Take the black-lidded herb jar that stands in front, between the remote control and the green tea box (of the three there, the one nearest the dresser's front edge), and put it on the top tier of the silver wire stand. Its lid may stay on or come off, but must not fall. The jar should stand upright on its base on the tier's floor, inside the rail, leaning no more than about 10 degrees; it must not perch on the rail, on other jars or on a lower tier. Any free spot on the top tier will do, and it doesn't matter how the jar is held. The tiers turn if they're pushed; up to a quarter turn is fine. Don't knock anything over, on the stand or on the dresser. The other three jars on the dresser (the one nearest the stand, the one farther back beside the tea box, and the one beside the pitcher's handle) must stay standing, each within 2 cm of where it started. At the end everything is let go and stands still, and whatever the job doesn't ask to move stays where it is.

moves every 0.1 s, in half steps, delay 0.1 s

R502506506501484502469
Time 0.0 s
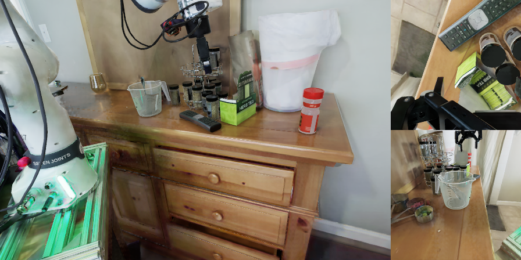C527 R508546430516598488504512599087e402438380

R503512512500470506469
R504518515500456508472
R505520519503450510482
R508522521505448509492
R508522523505448511500
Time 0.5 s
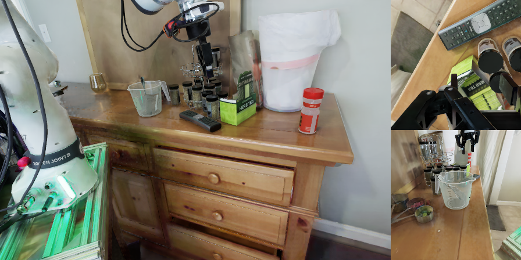C527 R508548432514598489480513597056e404438381

R508522523505448511500
R508522523505448511500
R508522523505448511500
R510522522507446509500
R510522522507446509500
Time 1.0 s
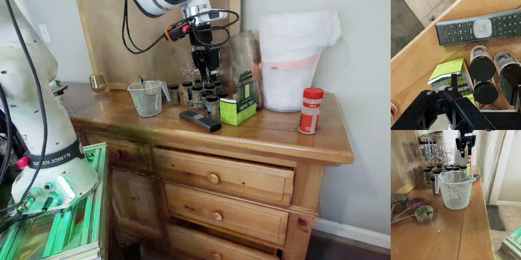C527 R508553434510599494449511586056e408438381

R510522520507446509500
R509522518505448511500
R509522518505448511500
R511522516505450509500
R511520516505454509500
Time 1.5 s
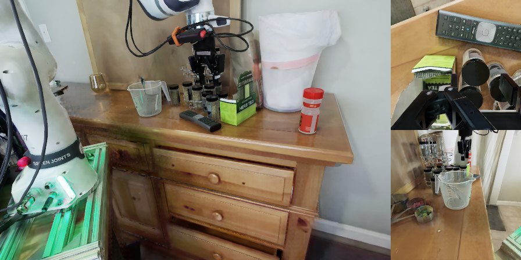C527 R508557436505600497424506565056e413439382

R510516514506462507500
R508516512506464507500
R507516511506462507500
R507514511506464507500
R509508510505476505500
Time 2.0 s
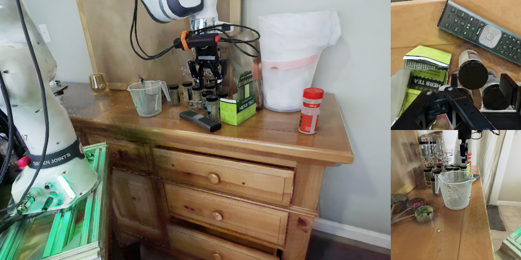C527 R508561437501600498411502545056e416440383

R508502508505486503500
R507498509504494501500
R506496507
R504496507
R506496507
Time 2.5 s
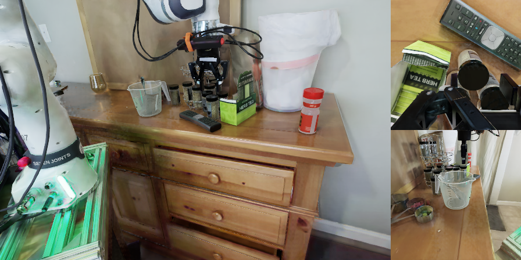C527 R508562437500600498408500540056e418440383

R505498505
R503498503
hold
hold
hold
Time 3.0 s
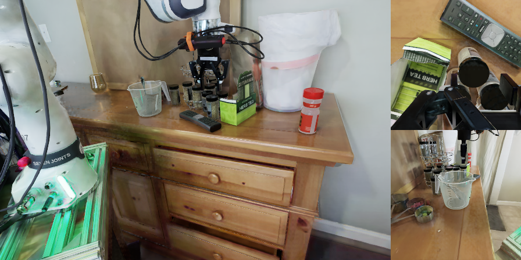C527 R509561438500600500408500539056e418440383

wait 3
R502514499
R502522499
R501530498
R499530496
R498528494
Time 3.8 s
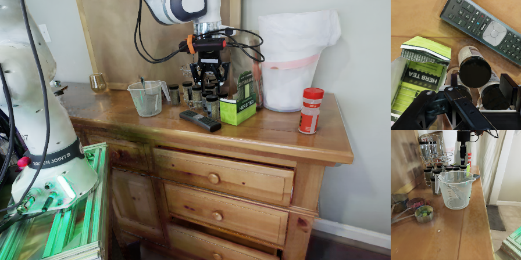C527 R509564438499600501408499540056e420441384

R496524493
R496522493
R495522491
R495518491
R495512489
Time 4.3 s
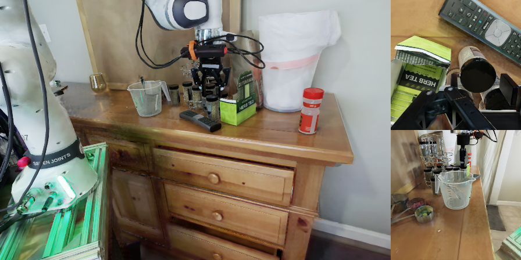C527 R510568439499600501408498540056e422441385

R495506489
R495504489
R495502489
R495502489
R495502489
R495500491
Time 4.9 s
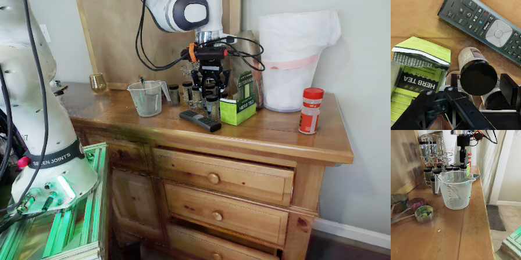C527 R509569439499600501408498540056e423442385

R498498492
R498494494
R498494494
R499494496
R499496496
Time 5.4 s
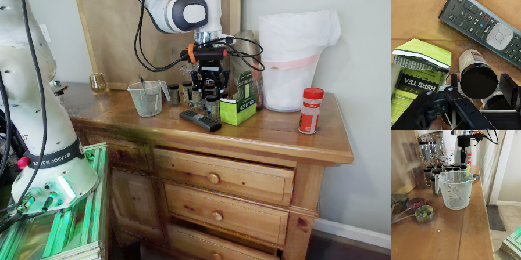C527 R509569438500600500408500539056e422441385

hold
hold
hold
hold
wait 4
R499502502500498500460
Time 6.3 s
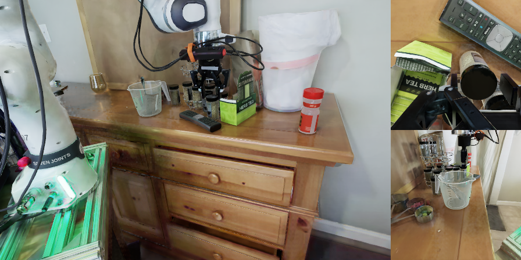C527 R509569437500600500408500540056e422441385

R499502502500498500460
R499502502500498500460
R499502502500500500460
R499502502500500500460
R499502502500500500460
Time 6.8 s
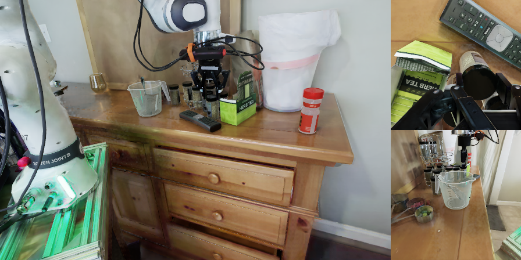C527 R509569437500600500408500540044e421441384

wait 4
R499456502501498502490
R497412503
R497368503501496502490
R496336501501492502490
R495324504502490501490
R489324507503488503490
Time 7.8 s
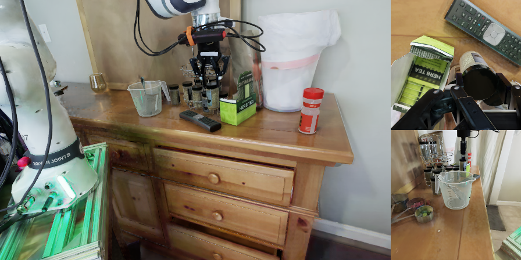C527 R510551438502600498407503537044e414439382

R484334523504488505490
R480342539504488507490
R474376563504488507490
R470408581505488509490
R468436586505488509490
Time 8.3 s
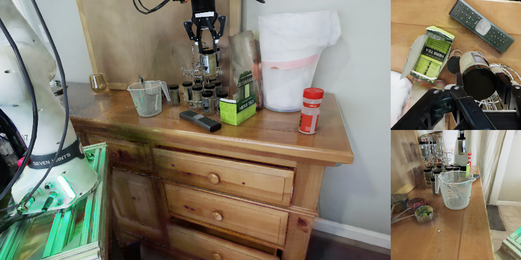C527 R508526443504600498405504532044e405438380

R475460569505492509490
R480476562505496509490
R484486556505498509490
R484490554503498510490
R485490552503498510490
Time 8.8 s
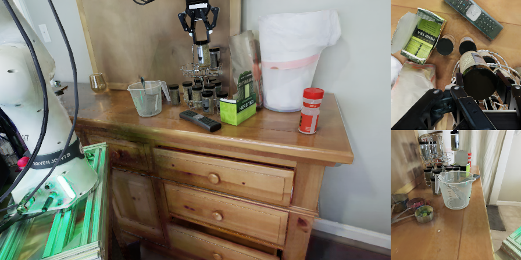C527 R504522453504600499404504527044e406438382

R486488545503498510490
R488486539503500510490
R491486534503500510490
R490486532502500508490
R490486532502500508490
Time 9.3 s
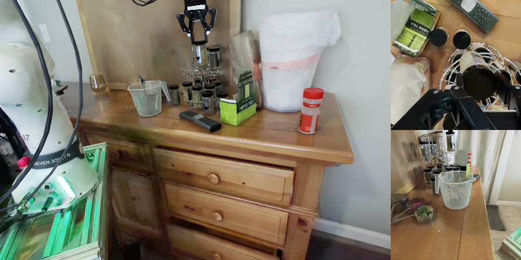C527 R503523459503600499404503527044e408438383

R490486530502498508490
R490486525502500508490
R493486519502500508490
R494486514502500508490
R495486512502500508490
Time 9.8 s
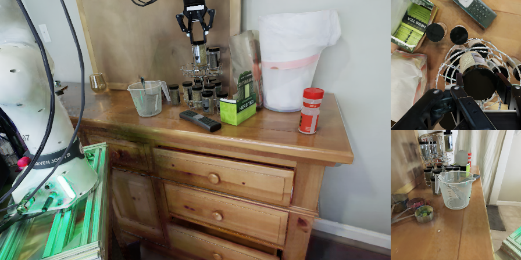C527 R502523461503600499404503526044e409439384

R495486512502500508490
R495486512502500508490
R495488512502500506490
R496492509
R499496504
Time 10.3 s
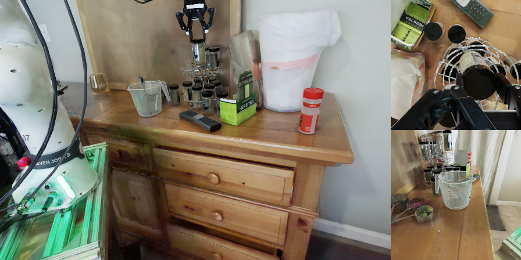C527 R501521462501600500403501526044e410439384

hold
hold
hold
hold
hold
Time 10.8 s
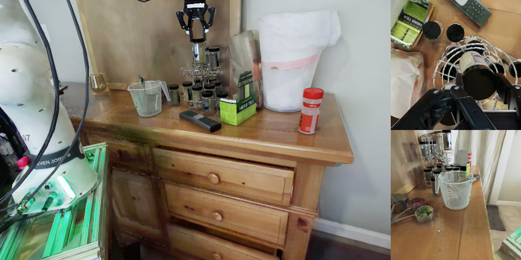C527 R501521463500600500403500526044e411439385

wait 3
R499508496
R499518496
R499532496
R501544496
R501548498
R506546500
R507540502
R507534502
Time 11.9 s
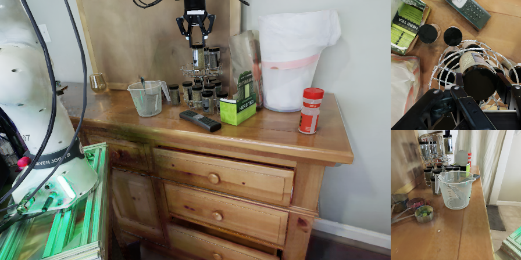C527 R500527462498600499404498526044e412439385

R507530502
R507528502
R507528502
R507526502
R507520502
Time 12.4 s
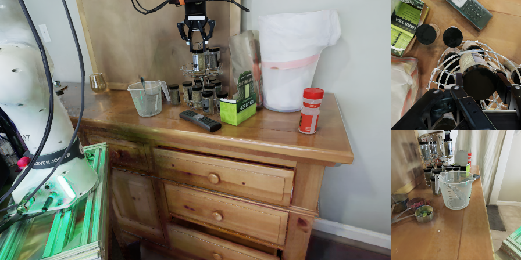C527 R501531462497600499404498526044e413439385

R507514502
R507512502
R507510502
R507510502
R504508499
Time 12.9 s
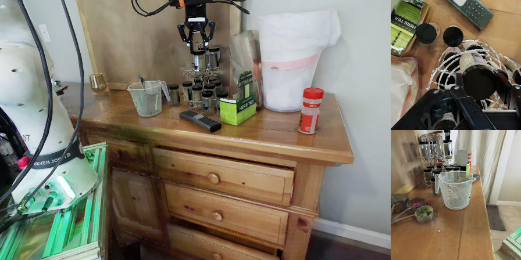C527 R501532462498600500404499526044e413439385

R501506498
hold
R499502496
R498502494
R499502496
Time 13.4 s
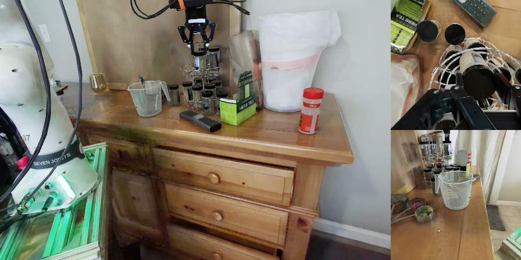C527 R501533463500600501403500526044e413439385

R499502496
R499502496
R499502496
R499502496
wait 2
R499502498499500502540
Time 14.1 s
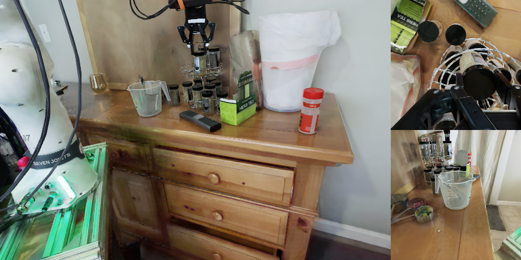C527 R501533462501600500403500526044e412439385

R499502498499500502540
R499502498499500502540
R502498499501500502535
R505492503500500500526
R505492503502500499516
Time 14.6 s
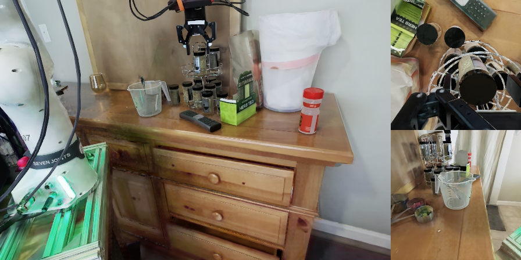C527 R501534462500600499403500526080e412439385

R505492503502500499507
R505492503
R504492505
R502492506
R501496504
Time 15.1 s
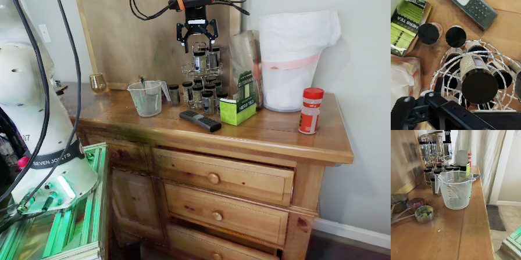C527 R502533462501600500403501526087e412439385

hold
hold
hold
R496466501
R496432501
R496394485
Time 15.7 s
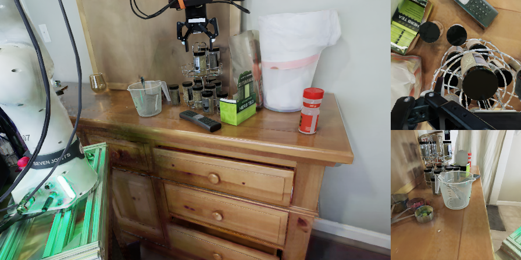C527 R502530462501600500403501526087e411439385

R493370469
R492400471
R492440479
R491480490
R493502498502498506500
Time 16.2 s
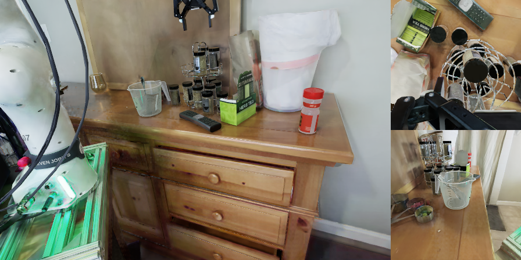C527 R502513459503600499404503527087e407438383

R496508499502498506500
R498508501
R500504500
hold
hold
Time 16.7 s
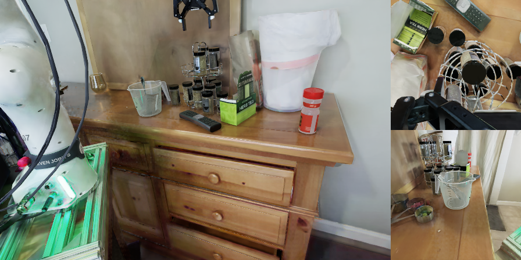C527 R501514458500600500403500526087e408438383

hold
hold
hold
hold
hold
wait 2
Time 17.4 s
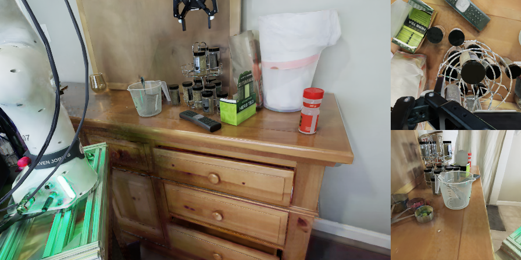C527 R501514459500600500403500526087e408438383

hold
hold
hold
hold
hold
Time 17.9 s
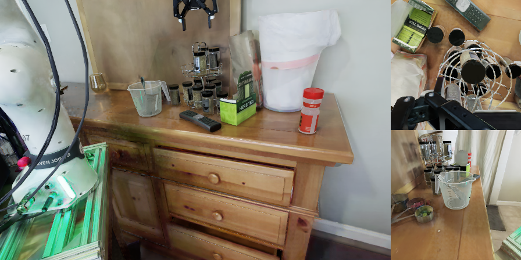C527 R501514459500600500403500526087e408438383

hold
hold
hold
hold
hold
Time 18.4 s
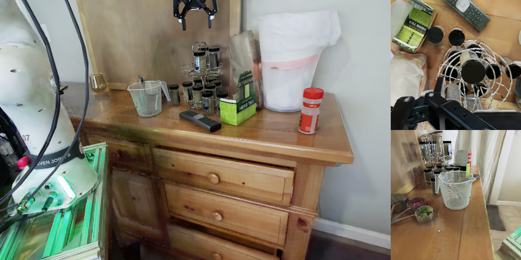C527 R501514459500600500403500526087e408438383

done
